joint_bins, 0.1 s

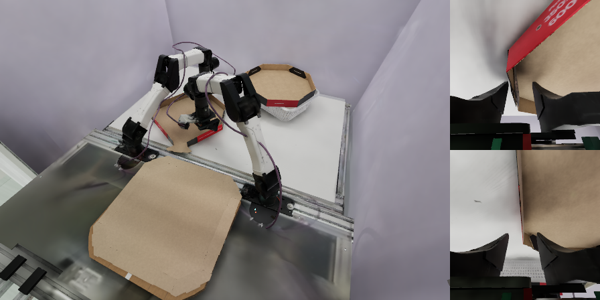R joints 61 124 104 -70 0 -89, 231 42 54, -1 -2 -100, 49 87 -2, 56. L joints -12 151 142 -84 1 62, 470 229 18, -5 -1 -100, -96 -27 5, 49. Camera -439 -318 735, 61 26 -74, 40 -92 0

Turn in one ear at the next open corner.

128 129 122 135 128 128 166 130 118 113 131 128 131 148
